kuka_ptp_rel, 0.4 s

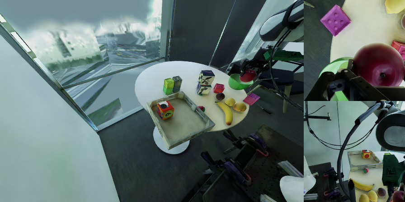R joints -3 16 -38 -120 13 132 -1, 444 -372 169, 1 -2 -100, 66 75 -1, 72. Camera 311 446 516, 59 -37 -72, -54 -84 -1

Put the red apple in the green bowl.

PTP_REL {A1 -11.04, A2 10.63, A3 5.11, A4 16.16, A5 2.16, A6 -5.20, A7 -15.81}
GRIP(32.2)
